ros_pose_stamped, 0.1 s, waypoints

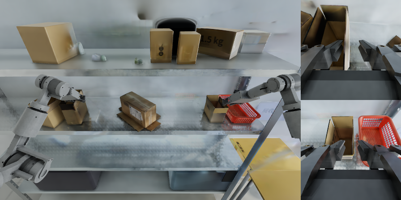R 819 -470 145, 68 0 -73, 1 -100 0, 32. L 845 453 147, 68 8 -73, 12 -99 0, 40. Base. Camera 100 1 652, 83 0 -55, 0 -100 0
right_pose: {position: {x: 0.8190, y: -0.4697, z: 0.1454}, orientation: {x: -0.931, y: -0.003, z: -0.365, w: 0.000}}
right_gripper: {position: 0.0325}
left_pose: {position: {x: 0.8454, y: 0.4527, z: 0.1475}, orientation: {x: -0.928, y: -0.055, z: -0.368, w: 0.021}}
left_gripper: {position: 0.0396}
base: {forward: 0.0000, left: 0.0000, turn_left: 0.000}

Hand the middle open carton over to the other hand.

right_pose: {position: {x: 0.8190, y: -0.4698, z: 0.1457}, orientation: {x: -0.931, y: -0.007, z: -0.364, w: 0.002}}
right_gripper: {position: 0.0332}
left_pose: {position: {x: 0.8566, y: 0.4573, z: 0.1226}, orientation: {x: -0.929, y: -0.056, z: -0.364, w: 0.023}}
left_gripper: {position: 0.0411}
base: {forward: 0.0000, left: 0.0000, turn_left: 0.001}
